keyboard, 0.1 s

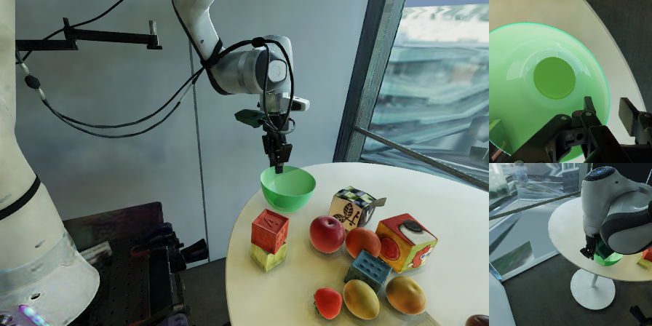R 101 347 601, 6 99 -16, -36 17 92, 30. Camera 429, 1 48 87, 100 -2 0

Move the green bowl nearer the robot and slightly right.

-
